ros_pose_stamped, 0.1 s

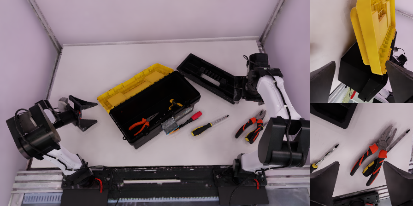R 280 -366 130, 33 -19 -92, -18 -97 14, 81. L 277 297 74, 60 -67 -43, 44 -17 88, 88. Camera -199 -9 956, 51 3 -86, -1 -100 -4
right_pose: {position: {x: 0.2805, y: -0.3663, z: 0.1302}, orientation: {x: 0.978, y: -0.075, z: 0.176, w: 0.083}}
right_gripper: {position: 0.0812}
left_pose: {position: {x: 0.2774, y: 0.2972, z: 0.0737}, orientation: {x: 0.753, y: 0.386, z: 0.136, w: 0.515}}
left_gripper: {position: 0.0878}

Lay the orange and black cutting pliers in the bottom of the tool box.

right_pose: {position: {x: 0.2713, y: -0.3933, z: 0.1220}, orientation: {x: 0.949, y: -0.202, z: 0.222, w: 0.096}}
right_gripper: {position: 0.0824}
left_pose: {position: {x: 0.2774, y: 0.2972, z: 0.0736}, orientation: {x: 0.754, y: 0.385, z: 0.136, w: 0.515}}
left_gripper: {position: 0.0883}
